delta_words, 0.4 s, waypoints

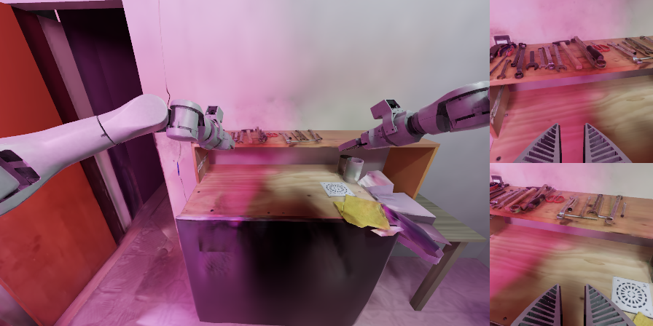R 383 235 649, -21 55 81, 97 1 25, 27. L -70 242 697, 20 49 85, 97 1 -23, 27. Base. Camera 611, 0 41 91, 100 1 0

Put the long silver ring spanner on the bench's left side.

R right 0 tipaway 0 open 1 L right 0 open 1 B520496499
